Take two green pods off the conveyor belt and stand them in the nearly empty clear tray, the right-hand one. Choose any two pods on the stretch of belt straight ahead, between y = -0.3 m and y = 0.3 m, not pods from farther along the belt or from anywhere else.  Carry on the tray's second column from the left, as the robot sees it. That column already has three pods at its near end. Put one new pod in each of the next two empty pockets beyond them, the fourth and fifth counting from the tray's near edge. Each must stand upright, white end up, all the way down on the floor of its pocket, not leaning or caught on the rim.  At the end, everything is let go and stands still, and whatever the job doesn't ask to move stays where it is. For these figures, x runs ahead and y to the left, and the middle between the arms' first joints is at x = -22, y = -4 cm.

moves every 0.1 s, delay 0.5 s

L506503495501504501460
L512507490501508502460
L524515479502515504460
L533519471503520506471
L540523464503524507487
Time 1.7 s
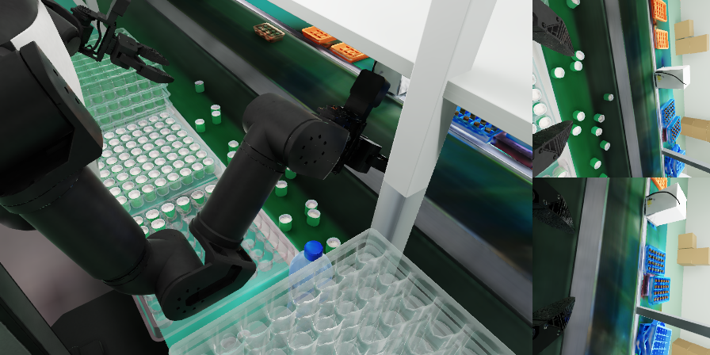C543 R559633412560560553566499425093e463621337 L437632499578558523530498405092e343623428

L543523462503527507495
L543525462503527508500
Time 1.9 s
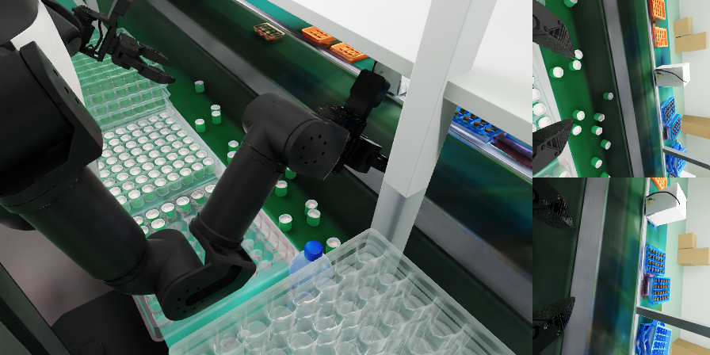C543 R559633412560560553566499425093e463621337 L438632499578558522528499404089e343622428

L543525464504527508500
L543524462504527507500
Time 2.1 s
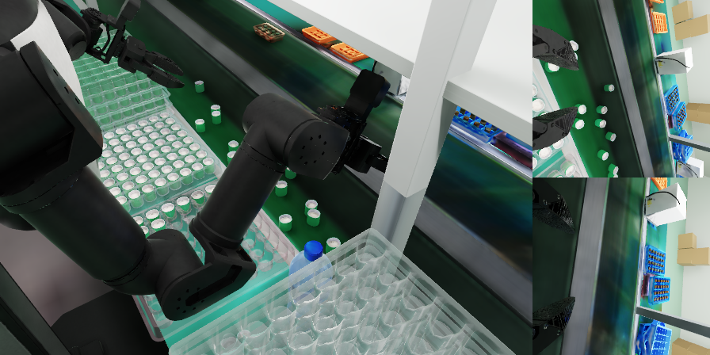C543 R559633412560560553566499425093e463621337 L442634495579560516519501402056e342622432

L542524463504526507500
L542524463504527507500
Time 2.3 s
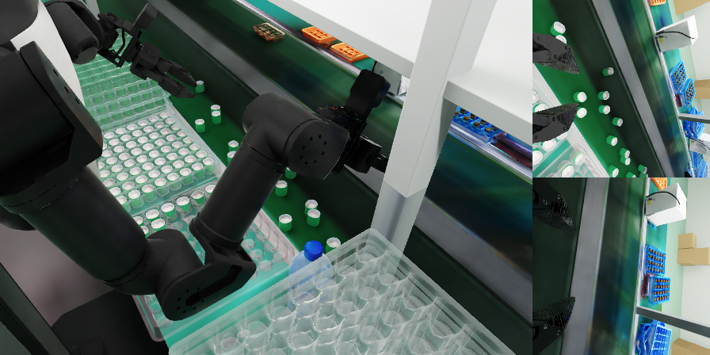C543 R559633412560560553566499425093e463621337 L450639489577563505502504400045e341620439

L542524465505527508500
L542524466505526508500
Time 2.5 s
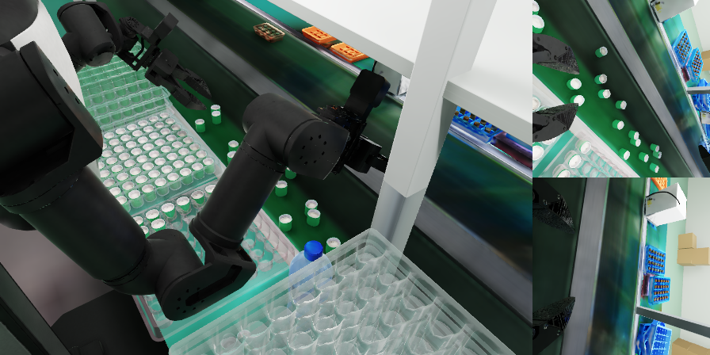C543 R559633412560560553566499425093e463621337 L461645479572568488478507403044e346618452

L543524465505526507500
L542524465504525507500
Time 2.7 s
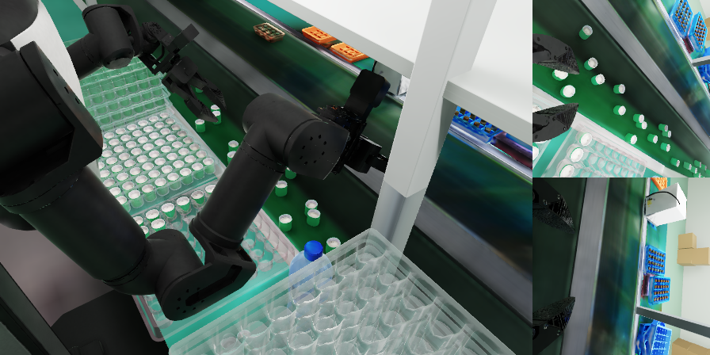C543 R559633412560560553566499425093e463621337 L470650471565572477459508409044e353616461

L541523466504525507500
L536519472504521506500
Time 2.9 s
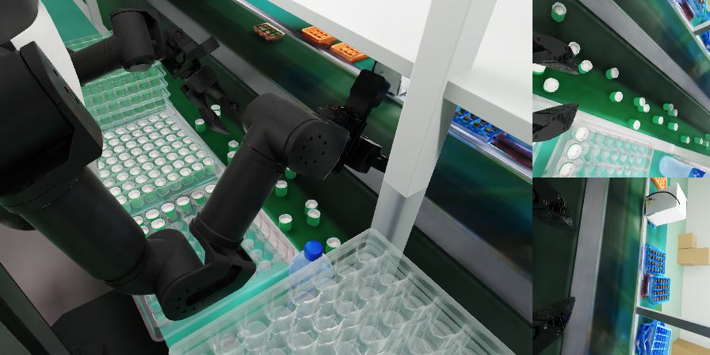C543 R559633412560560553566499425093e463621337 L479655464556576467442508419044e363614468

L530516478504517505500
L520511485502512504500
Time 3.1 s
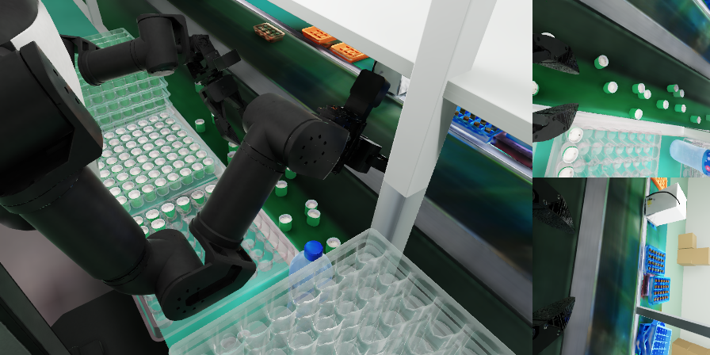C543 R559633412560560553566499425093e463621337 L487659457545580460427507432044e376611471

L513507490501508503500
L506504496501503502500
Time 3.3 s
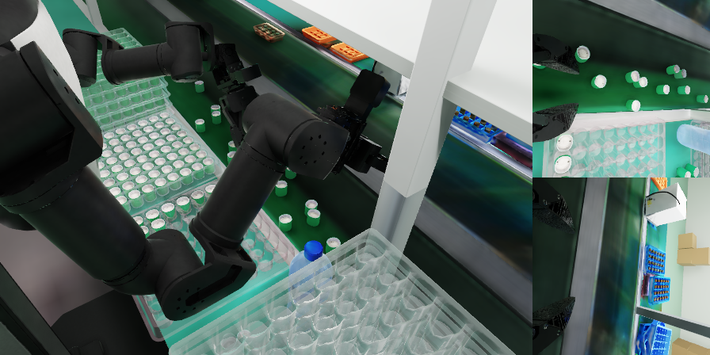C543 R559633412560560553566499425093e463621337 L494663451536582456418505443044e387610472

L502501498
hold
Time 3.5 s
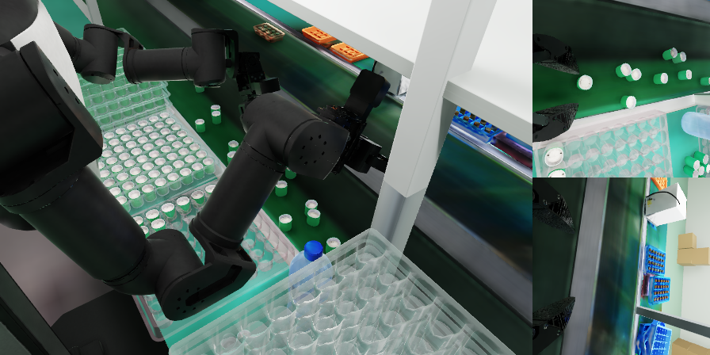C543 R559633412560560553566499425093e463621337 L503668444523585453408503460044e403605469

hold
hold
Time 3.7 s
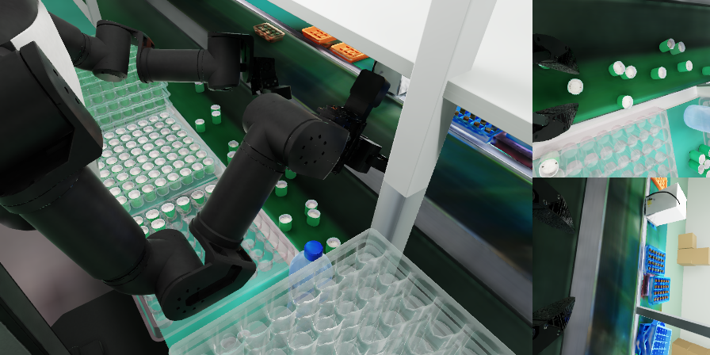C543 R559633412560560553566499425093e463621337 L507670441517586452405501468044e410603466

L499510500
L499518501
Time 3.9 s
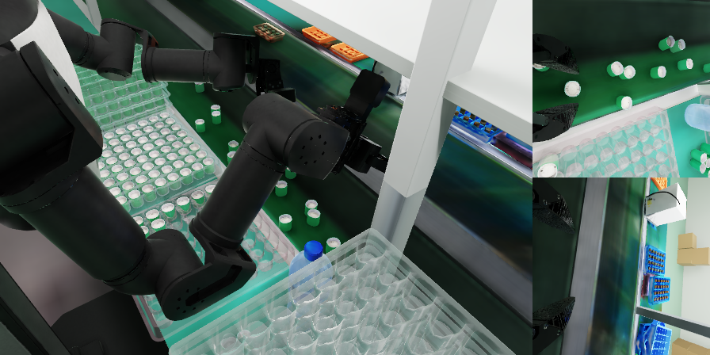C543 R559633412560560553566499425093e463621337 L508670440516587452405500469044e413601465

L498525501
L498528500
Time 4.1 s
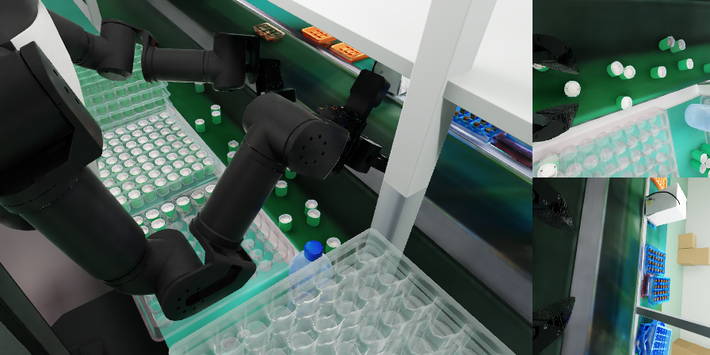C543 R559633412560560553566499425093e463621337 L508670440515587452405500469044e413601465

L498522499
L498516499
L500507499500500500475
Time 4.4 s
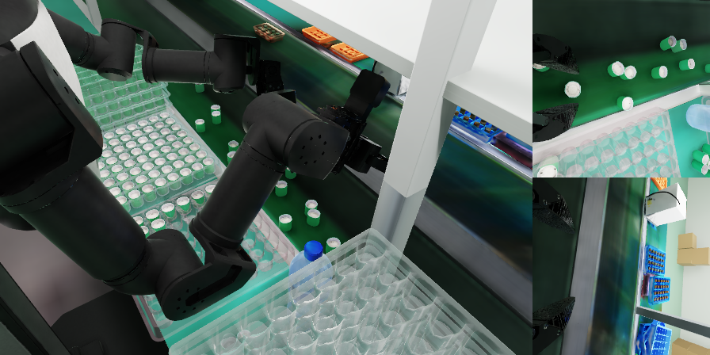C543 R559633412560560553566499425093e463621337 L508671440516587453405500469044e413601464

L500503500500500500475e501497503
L500500499500500499481e500497504
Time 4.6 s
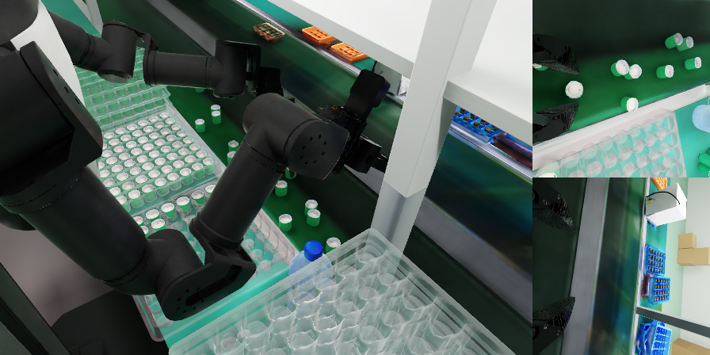C543 R559633412560560553566499425093e463621337 L508676441516587453405500469044e414602463

L499501503501500500490
L500500501500500500490
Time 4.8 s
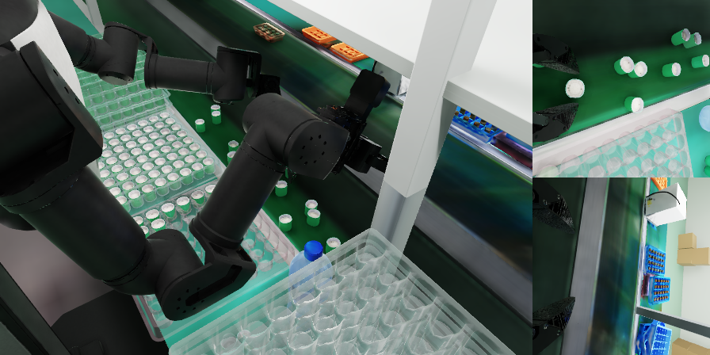C543 R559633412560560553566499425093e463621337 L507682441515587453405500469044e415602461

L500500500500500500490
L500499500
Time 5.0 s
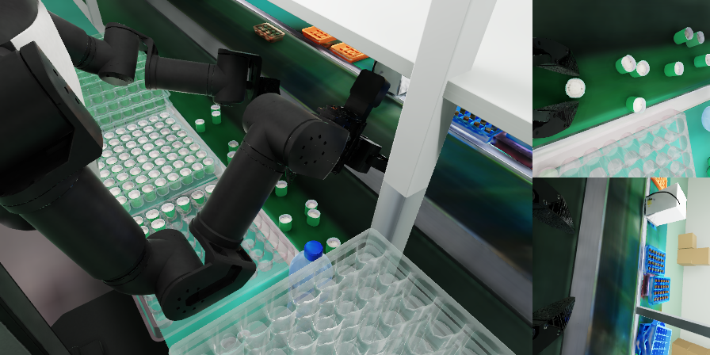C543 R559633412560560553566499425093e463621337 L507683441515587453405500469039e415602461

L500497500
L500498500
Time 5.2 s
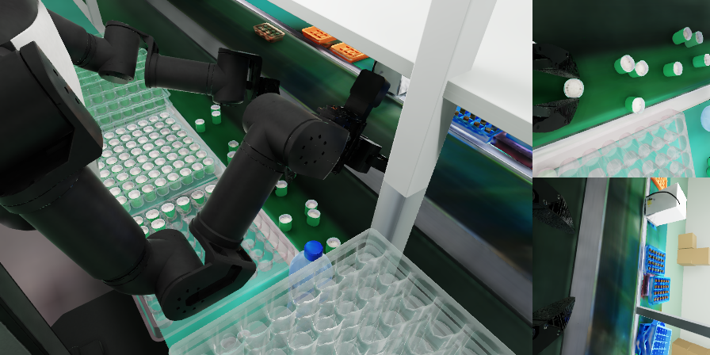C543 R559633412560560553566499425093e463621337 L507683440516587453405500469030e415602462

hold
hold
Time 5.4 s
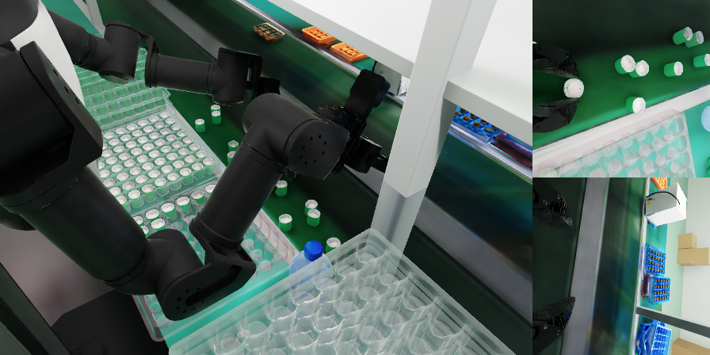C543 R559633412560560553566499425093e463621337 L507683441515587453405500469030e415602462

hold
L500491500
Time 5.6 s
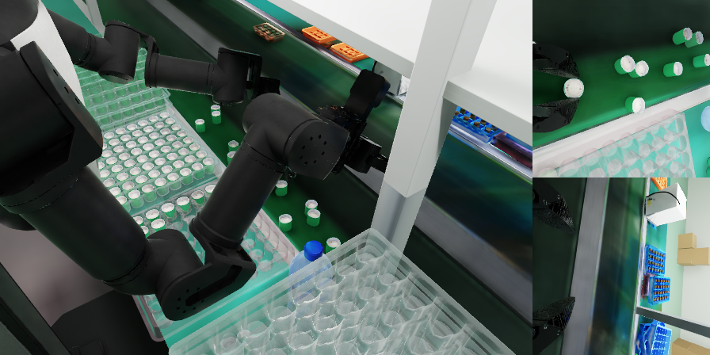C543 R559633412560560553566499425093e463621337 L508683440516587453405500469030e415602462

L500483500
L499466499
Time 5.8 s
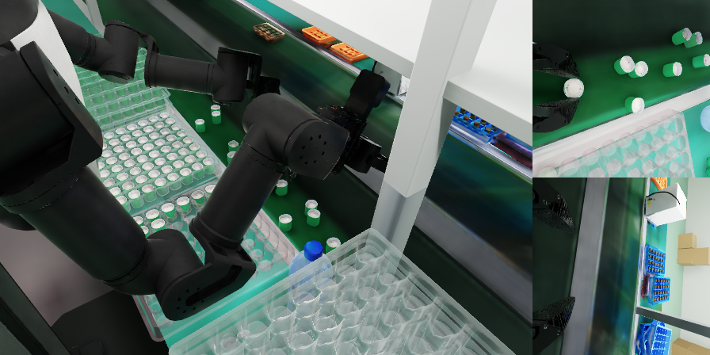C543 R559633412560560553566499425093e463621337 L508682440516587453405500469030e415602462

L496453498
L479459489
L460472480500498499490
L446490474499497500490
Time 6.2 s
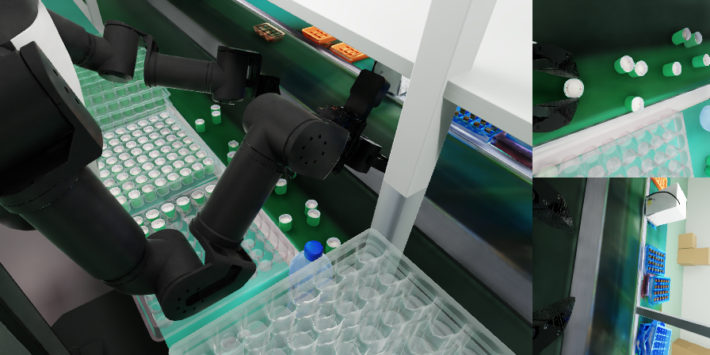C543 R559633412560560553566499425093e463621337 L507680440515587453405500469030e414602463

L444498471499497499490
L442502472500496499490
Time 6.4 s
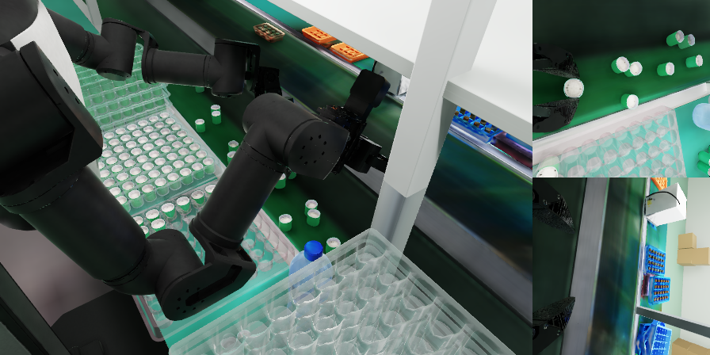C543 R559633412560560553566499425093e463621337 L506676440514587453405499469030e413601465

L442501471500496500490
L442501471499495500490
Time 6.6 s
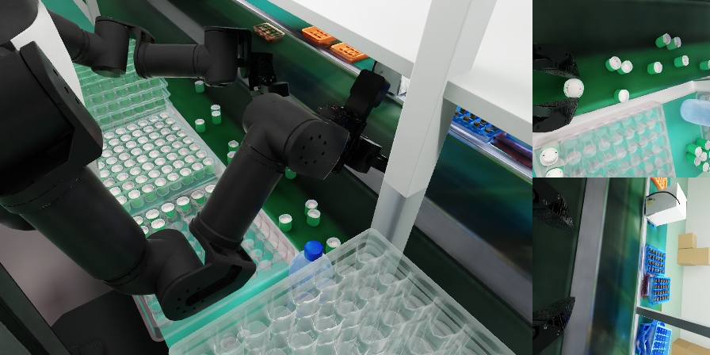C543 R559633412560560553566499425093e463621337 L501665438516587453406500467030e405603469

L442503471499495500490
L442504472499497500490
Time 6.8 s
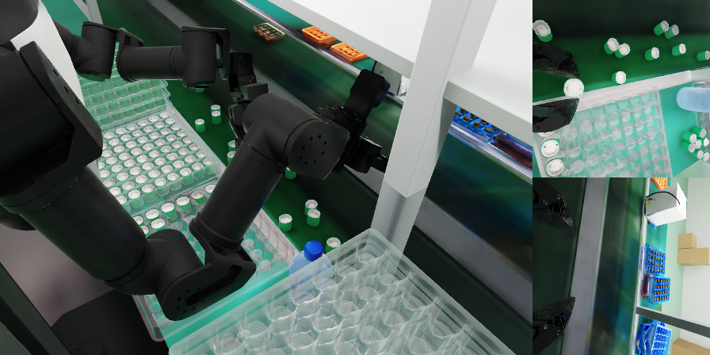C543 R559633412560560553566499425093e463621337 L490663433517587453406500465030e395606472

L445505472499498500490
L452505476
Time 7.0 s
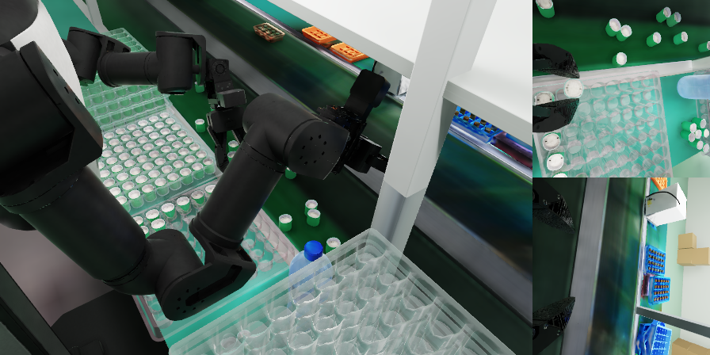C543 R559633412560560553566499425093e463621337 L481664429519587454408500462030e387609472

L459504479499499501490
L472503487
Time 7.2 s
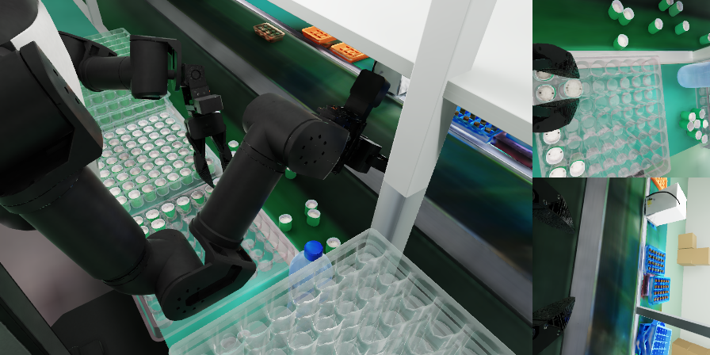C543 R559633412560560553566499425093e463621337 L467664422522587455410500457030e375611472

L480502489
L491501495
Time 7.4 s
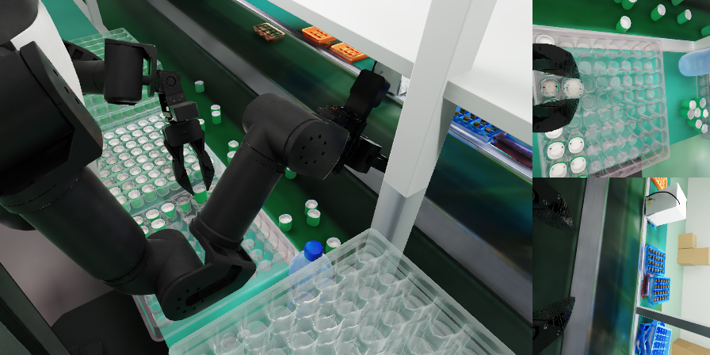C543 R559633412560560553566499425093e463621337 L456665417523587456411501454030e366612471

L496500497
hold
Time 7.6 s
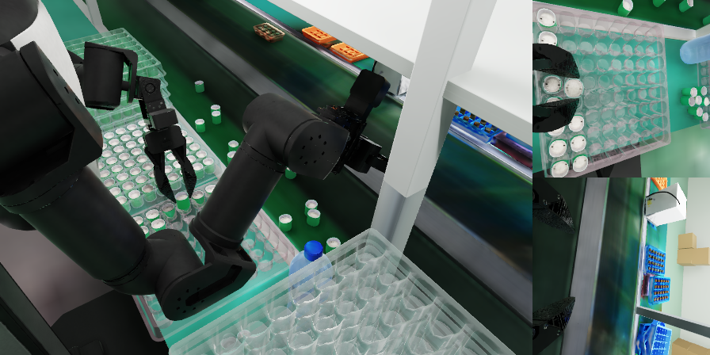C543 R559633412560560553566499425093e463621337 L447666413524587456411501453030e358612470

hold
L503502499
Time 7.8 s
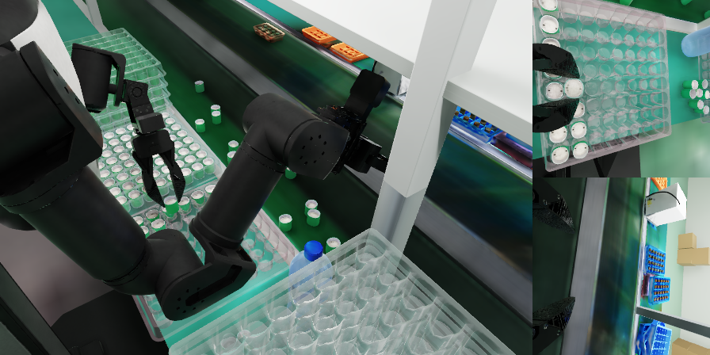C543 R559633412560560553566499425093e463621337 L442667410524587456412500453030e354611469

L507503499
L507510499
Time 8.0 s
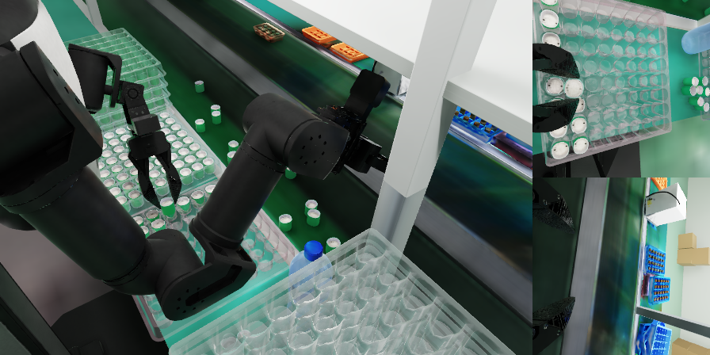C543 R559633412560560553566499425093e463621337 L441667409523586456412500453030e353611469

L505515499
L501517499
L500516500
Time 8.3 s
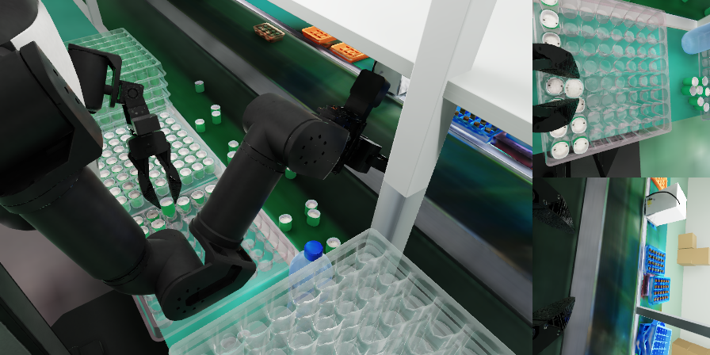C543 R559633412560560553566499425093e463621337 L441667409524586456412500453030e353611469

L500512500
L500509500
